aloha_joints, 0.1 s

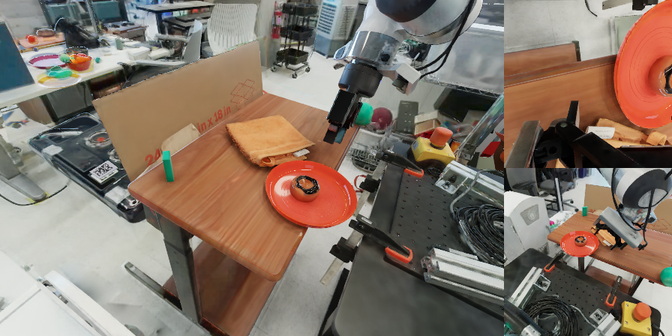R joints -52 27 41 -139 18 152 -28, 467 7 68, -1 45 -90, 1 90 45, 87. Camera 374 491 366, 40 -65 -65, -82 -57 7
[-0.905, 0.464, 0.723, -2.427, 0.307, 2.661, -0.492, 1.00]

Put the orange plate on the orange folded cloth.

[-0.927, 0.406, 0.759, -2.484, 0.334, 2.690, -0.504, 1.00]
